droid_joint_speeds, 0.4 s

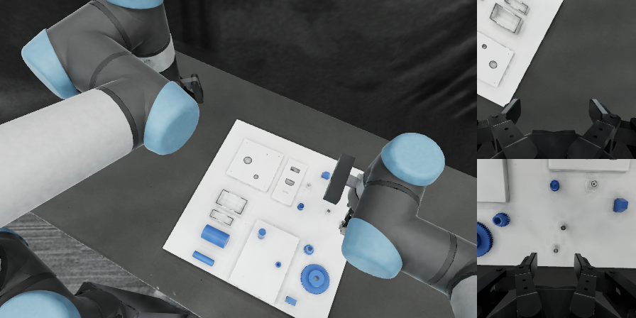R joints -183 -83 128 -134 -90 -93, 435 -139 74, 0 0 -100, 100 0 0, 48. L joints -193 -97 119 -111 -90 137, 431 284 201, -2 1 -100, -50 87 1, 85. Camera 154 -10 766, 39 19 -90, 44 -90 0

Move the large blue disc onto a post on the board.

[0.00, 0.00, 0.00, 0.00, 0.00, 0.00, 0.44, 0.50, -0.13, -0.33, 0.45, 0.00, -0.05, 0.01]
